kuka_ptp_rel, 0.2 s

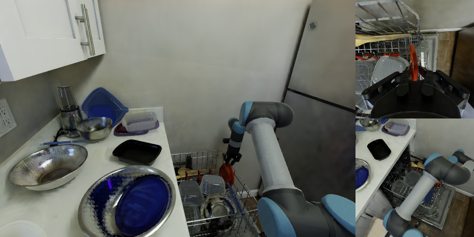R joints -201 -23 57 57 85 165, 627 -72 -225, 1 8 -100, -9 -99 -8, 24. Camera -174 526 534, 88 -25 -41, -27 -96 1

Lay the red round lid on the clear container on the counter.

PTP_REL {A1 -0.03, A2 0.10, A3 -0.14, A4 0.05, A5 0.00, A6 -0.03}
GRIP(24.2)
